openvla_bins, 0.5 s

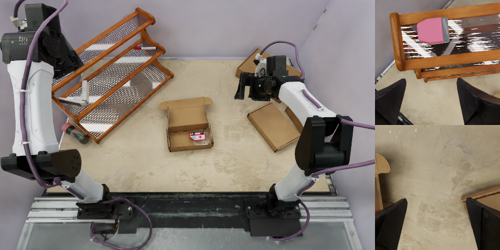R 245 -121 904, -29 -12 95, 95 4 30, 87. L -392 -159 666, -51 -10 85, 72 -59 36, 74. Camera 861, 1 -48 -88

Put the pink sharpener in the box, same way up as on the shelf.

128 128 128 128 128 128 253 119 122 132 129 129 128 218
